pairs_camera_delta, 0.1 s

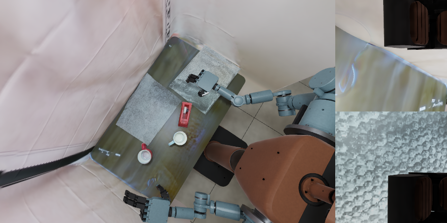R 192 -163 1068, 4 19 98, 49 85 -19, 92, tips -75 -59 117, -100 -163 117, -77 -178 113, -14 -82 62, 5 -92 52. L -105 425 837, -25 -1 97, -96 16 -25, 147, tips -81 47 121, -118 210 87, -92 222 82, -12 82 61, 8 91 53. Camera 1059, 0 -14 -99

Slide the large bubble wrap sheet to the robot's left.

R: position x=+1 y=+0 z=+2 rotation rx=+0.3 ry=+0.2 rz=-0.3 grip=+3 thumb thumb_x=+0 thumb_y=-1 thumb_z=+0 ring ring_x=+0 ring_y=+0 ring_z=+0 little little_x=+0 little_y=+0 little_z=+0 | L: position x=-1 y=+1 z=-2 rotation rx=+0.0 ry=-0.1 rz=+0.0 grip=+1 thumb thumb_x=+0 thumb_y=+0 thumb_z=+0 middle middle_x=+0 middle_y=+0 middle_z=+0
